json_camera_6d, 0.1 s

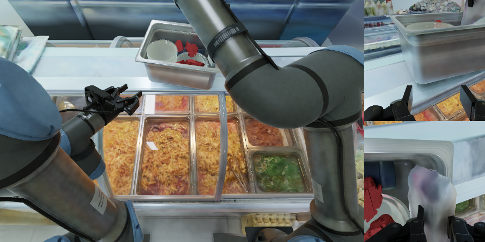R 126 -342 734, 33 50 80, 93 -2 -37, 26. L -181 -113 705, 50 -59 63, 86 45 -25, 61. Camera 665, 0 -49 -87
{"right": {"position": [0.126, -0.342, 0.734], "rotation": [0.171, -0.864, 0.474, 0.928, -0.021, -0.373], "gripper": 0.026}, "left": {"position": [-0.181, -0.113, 0.705], "rotation": [0.135, -0.670, -0.730, 0.858, 0.448, -0.252], "gripper": 0.061}}

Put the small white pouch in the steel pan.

{"right": {"position": [0.128, -0.328, 0.761], "rotation": [0.179, -0.860, 0.477, 0.925, -0.017, -0.379], "gripper": 0.000}, "left": {"position": [-0.181, -0.113, 0.705], "rotation": [0.134, -0.670, -0.730, 0.858, 0.447, -0.253], "gripper": 0.062}}
